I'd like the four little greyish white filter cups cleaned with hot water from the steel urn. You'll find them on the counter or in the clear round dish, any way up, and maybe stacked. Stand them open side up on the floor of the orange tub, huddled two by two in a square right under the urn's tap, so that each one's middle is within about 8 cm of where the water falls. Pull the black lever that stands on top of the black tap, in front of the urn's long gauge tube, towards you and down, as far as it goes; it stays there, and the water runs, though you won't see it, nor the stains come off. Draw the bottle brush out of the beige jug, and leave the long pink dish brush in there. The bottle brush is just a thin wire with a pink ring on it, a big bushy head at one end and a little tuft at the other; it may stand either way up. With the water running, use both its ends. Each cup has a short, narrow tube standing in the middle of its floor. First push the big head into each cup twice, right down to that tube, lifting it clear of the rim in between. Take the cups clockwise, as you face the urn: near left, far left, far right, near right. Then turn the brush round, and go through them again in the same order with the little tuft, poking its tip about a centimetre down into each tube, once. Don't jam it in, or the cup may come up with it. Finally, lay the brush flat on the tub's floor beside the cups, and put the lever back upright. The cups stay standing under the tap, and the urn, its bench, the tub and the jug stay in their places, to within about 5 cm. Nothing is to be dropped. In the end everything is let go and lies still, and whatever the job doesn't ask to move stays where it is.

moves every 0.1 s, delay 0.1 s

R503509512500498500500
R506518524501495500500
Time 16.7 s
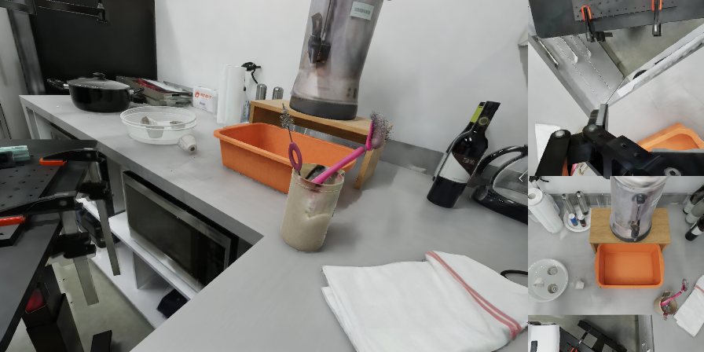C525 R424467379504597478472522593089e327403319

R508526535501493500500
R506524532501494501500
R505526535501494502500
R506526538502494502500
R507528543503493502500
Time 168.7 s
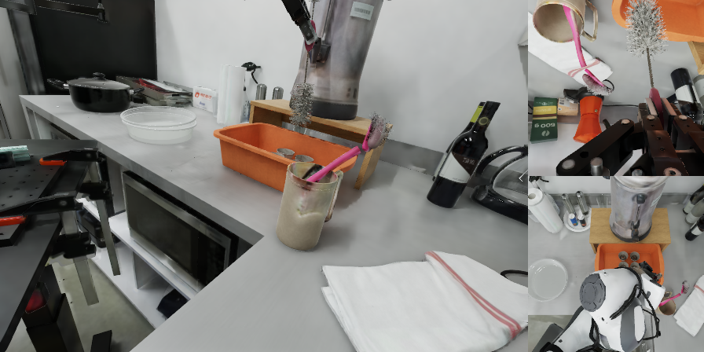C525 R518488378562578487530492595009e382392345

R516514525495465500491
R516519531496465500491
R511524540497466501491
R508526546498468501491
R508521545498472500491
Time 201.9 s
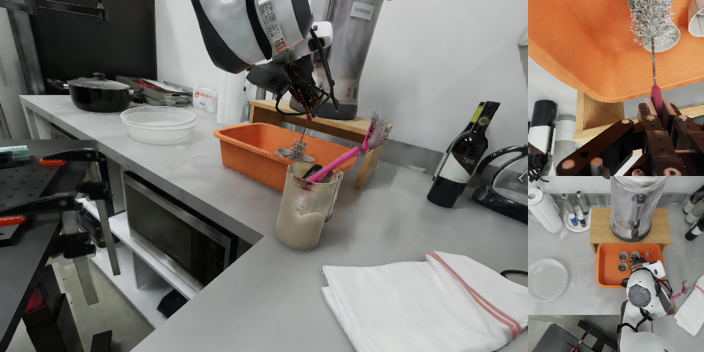C525 R533527407552577537450492586009e430417330

R489443489
R477447478497500499491
R464457470494499499491
R456469468492499499491
R453479485488496500491
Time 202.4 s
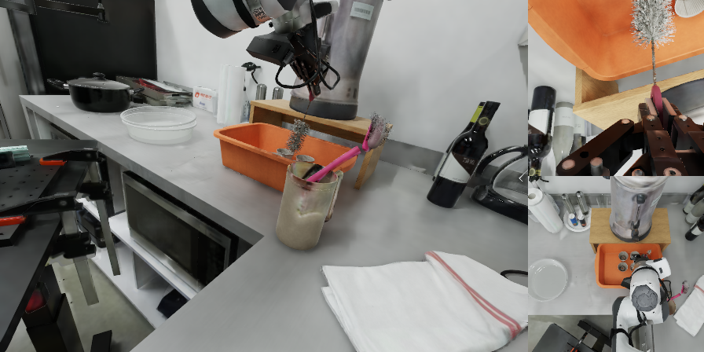C525 R532513406551576540449490585009e425413320

R455485503485494500491
R458487520482492500491
R469489518486495499491
R472489519486495499491
R473489519485494498491
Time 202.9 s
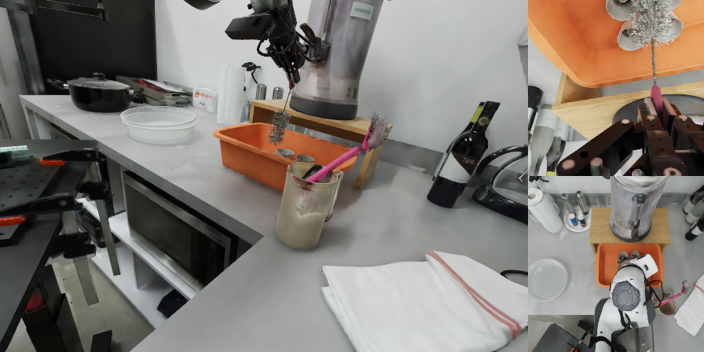C525 R517508411547582534440501580009e415405321

R471489524483492498491
R476490519486494498491
R476488521486494498491
R477487523485494498491
R476485527483492498491
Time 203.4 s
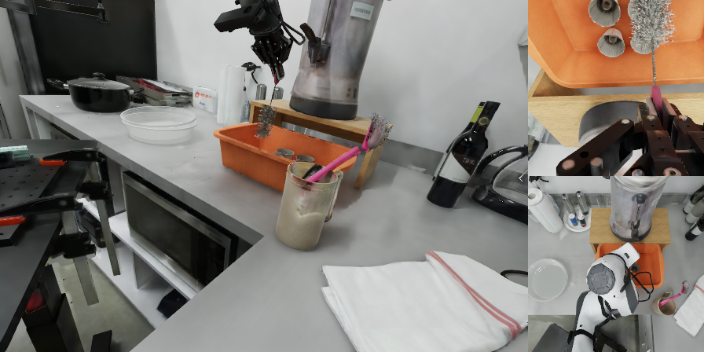C525 R507507421543586527431512572009e413403326

R482485521487495498491e479487529
R479485521485493499491e479488529
R475486520483491500491
R480487514484492499491
R476488509484490502491
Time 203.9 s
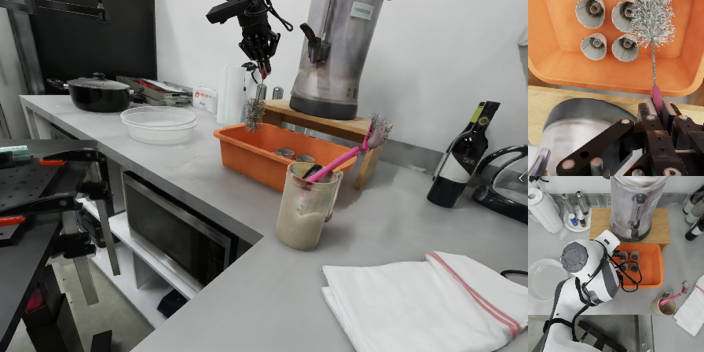C525 R498506431539591517423522560009e411402332

R473490501482489504491
R472495484480487508491
R472498473480487511491
R476501463482488513491
R480503455484490513491
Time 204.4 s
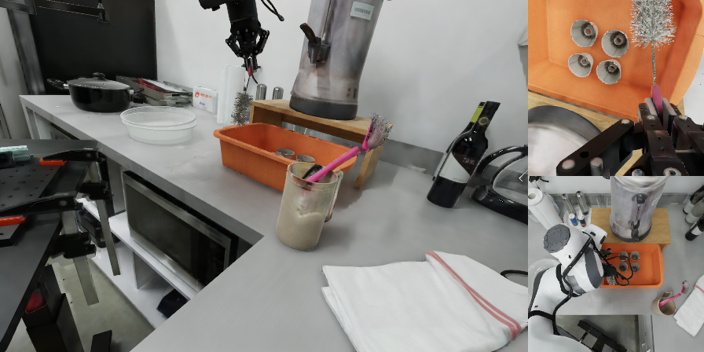C525 R489507431530595504413525543009e411401335

R484504456487492512491
R483506456488492512491
R480508456488492513491e486493500
R478509459489493513491e487493502
R477511458488492513491
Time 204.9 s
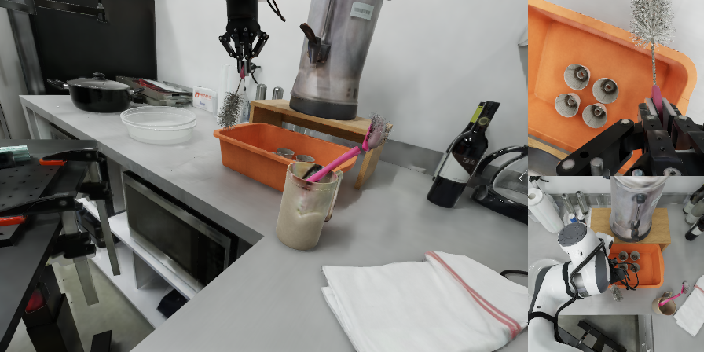C525 R484509413513598488405516526009e410401331

R477511456487492512491
R477511459488492511491
R475516461487491510491
R473520462487489509491
R475520467488489507491
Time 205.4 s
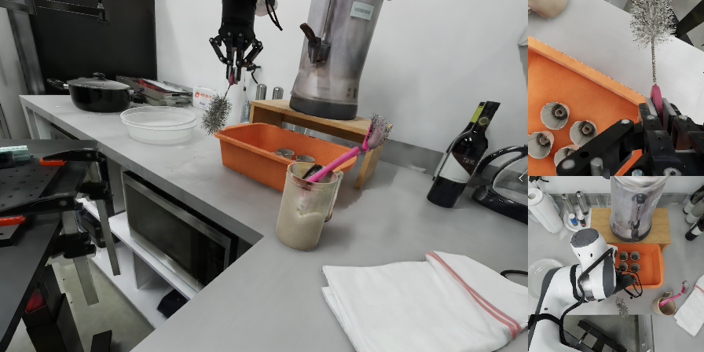C525 R478514399502597474401506513009e410401330

R476527473487485502491
R477532477486482497491
R481527484489485496491
R480531494491484492491
R482534500492482489491
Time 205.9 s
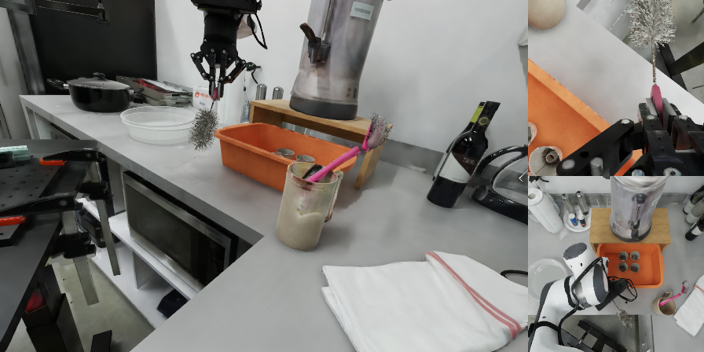C525 R470524391505592461400503494009e410401331

R481540503492480485491
R476544505492479484491e497499529
R474545507493479484491e502503529
R475544507493479485491
R476542506494479485491
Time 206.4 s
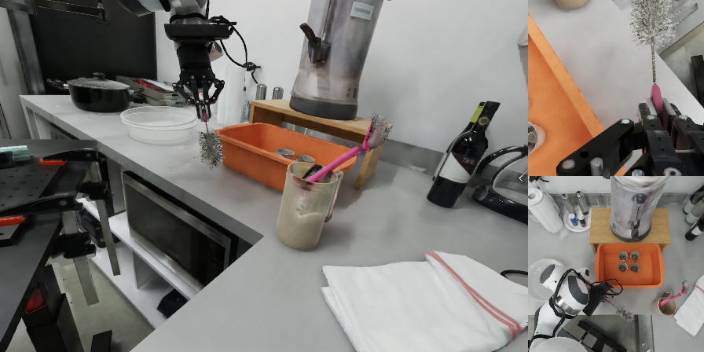C525 R464538393533584458408518466009e413403338

R477542506494479486491
R477543504493480486491
R477542503492480485491
R480541502493483487491
R483537501494486489491
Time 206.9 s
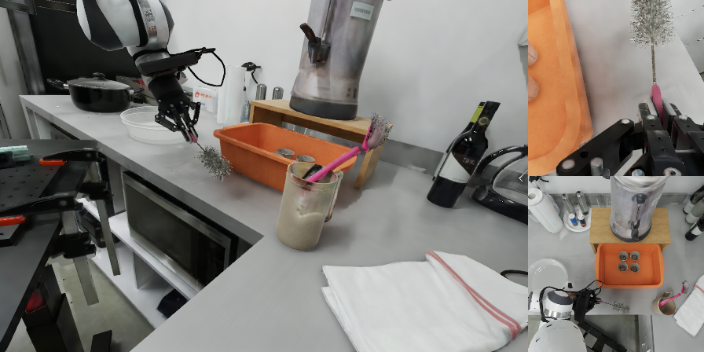C525 R456555398559573466427531439009e422411348

R488531498495489491491
R493523496495491492491
R498517495497495494491e502513523
R501512495498498495491e499508519
R504508495498499496491
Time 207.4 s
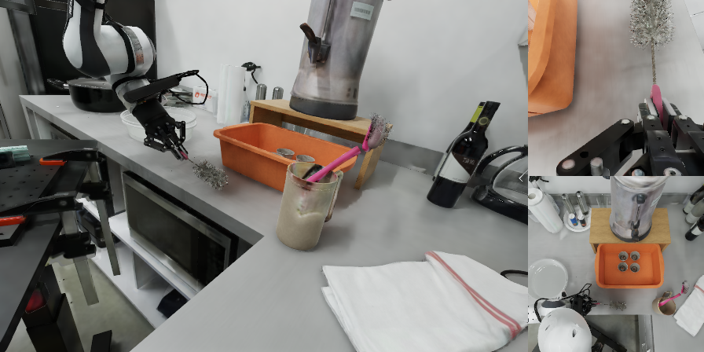C525 R450567400569567472439533428009e429423358

R506504495498500496491
R505504495499500496491
R504504494499500497491
R504505494499500497491
R504504494499501497491
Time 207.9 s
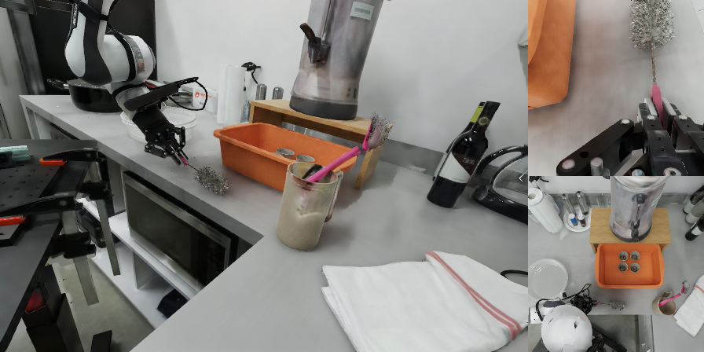C525 R450571400570566472440533427009e431426360

R504501494499501497491
R503499494499501497491
R502498494
R502497494
R502497494
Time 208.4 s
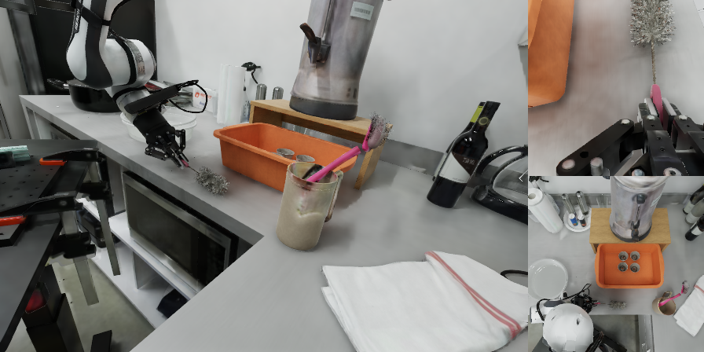C525 R450573400570565472440533427009e432428361

R502496494
R502496496
R502495497
R502494498
R502494498
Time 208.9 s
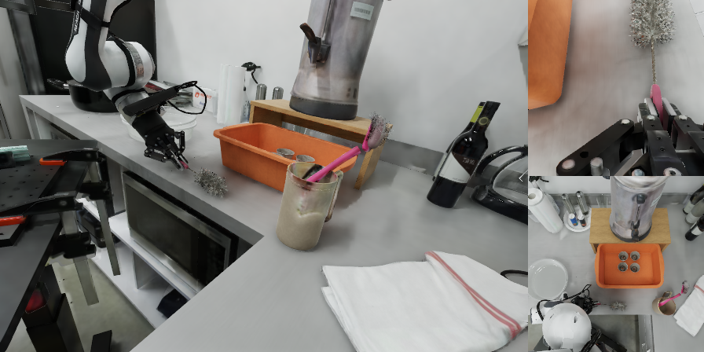C525 R451573399571564471440534427009e431428363

R502494499
R500495498
R499497498
R497499498
R496500497
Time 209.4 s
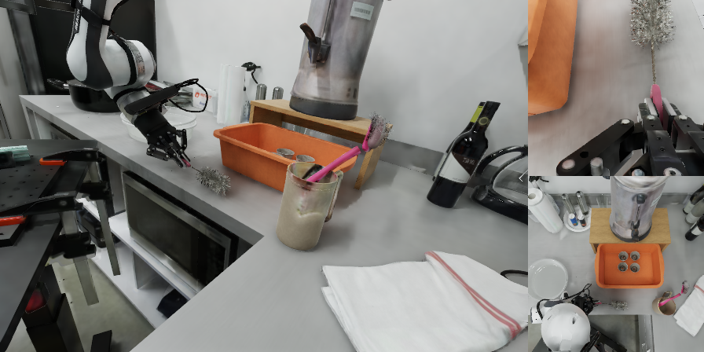C525 R452572399572563472441535428009e430427363

R496500497
R497500498
hold
hold
hold
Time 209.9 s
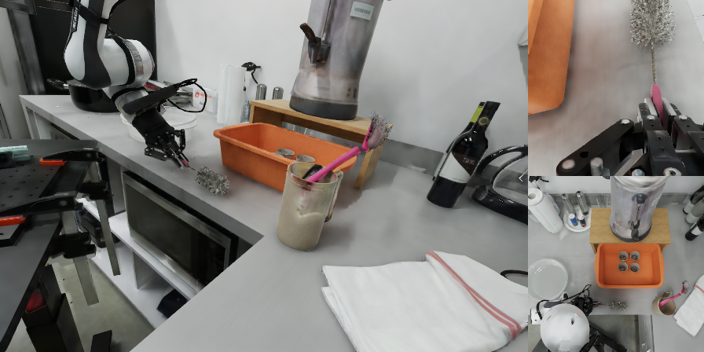C525 R451572398572563471440534427009e430426363

hold
hold
hold
R500501500500500500536
R500501500500500500536
R500501500500500500536
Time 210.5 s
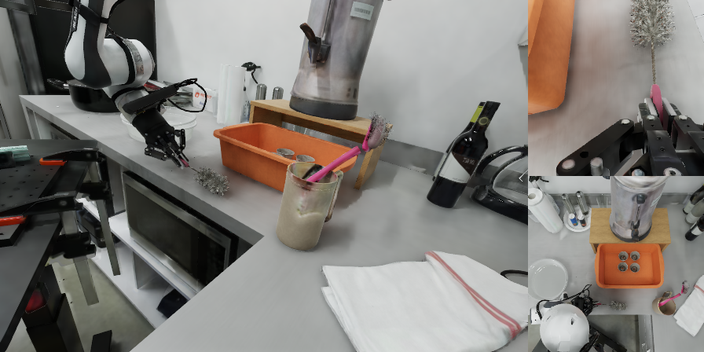C525 R451572398572563471440535428014e430426363

R500501500500500500526
R500501500500500500513
hold
hold
hold
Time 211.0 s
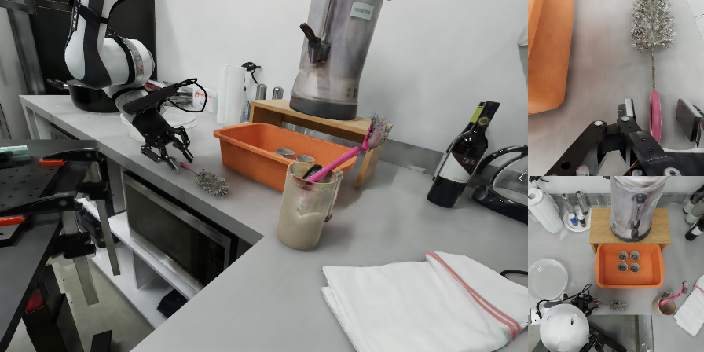C525 R451572398572563471440535428045e430425362

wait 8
R498486501
R496472502
R494459501500502501500
R495448500500505502500
R497457495500511505510
R499469490501517507510
R500483488502521509510
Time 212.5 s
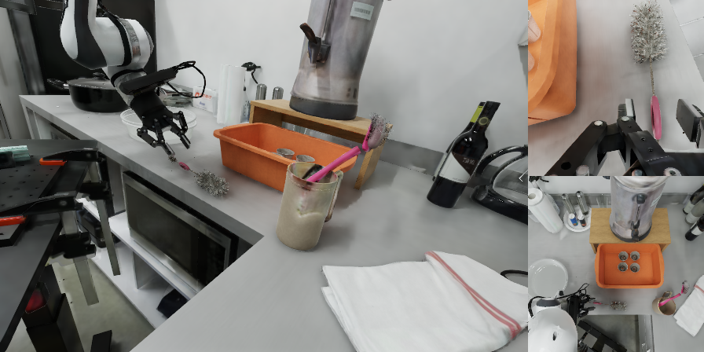C525 R448561399567565465434532432050e424418359

R500493489502524511500
R501498493503525512500
R501499497503525512500e508503488
R501500499504526512500e510505488
R500500499503526512500
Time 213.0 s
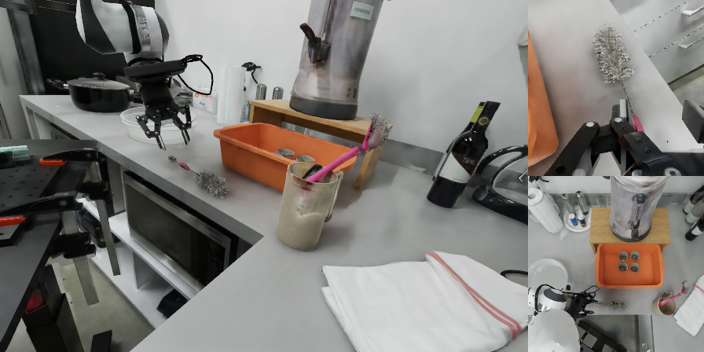C525 R446557393547572449414525456055e423414355

R500501498503526512500
R501502498503525512500
R501503498504526512500
R500504498504526512500
R500505500505527512500
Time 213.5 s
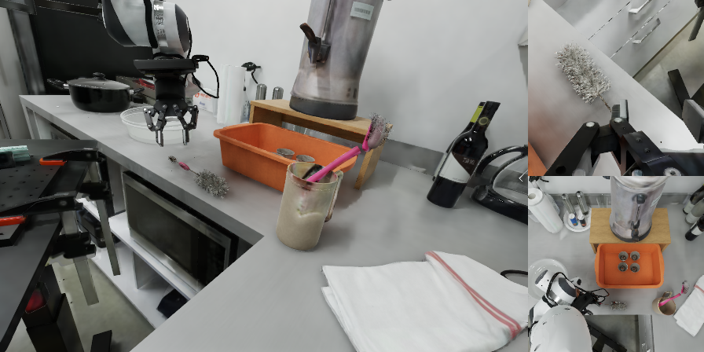C525 R445555391520577440402515486055e425414351

R501506501505527512500
R502506503506527511500
R503506505507527510500
R503506507507528509500
R504505508508528508500e515513481
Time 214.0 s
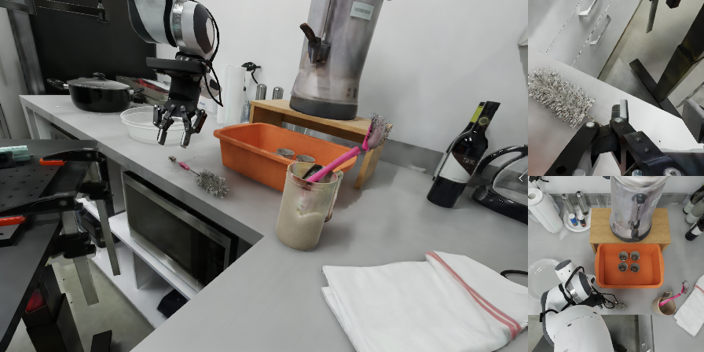C525 R445555389493581442402505519055e428416345

R504506510509529507500e513512480
R505506510509529506500
R506505510509529506500
R507505510509529506500
R507505510509529506500
